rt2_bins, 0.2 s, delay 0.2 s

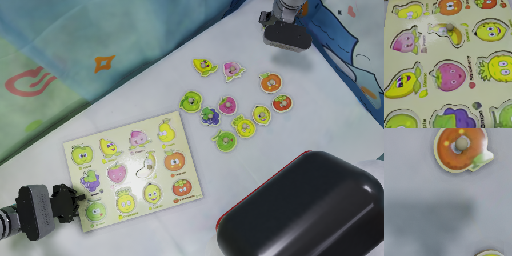R 364 -373 16, 9 -11 -99, 78 62 0, 11. L 308 273 18, -10 -49 -87, -90 42 -13, 0. Camera 164 45 864, 14 -10 -99, -61 -80 0

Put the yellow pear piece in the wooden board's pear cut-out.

0 127 141 143 128 127 125 255 128 128 128 128 128 128 255
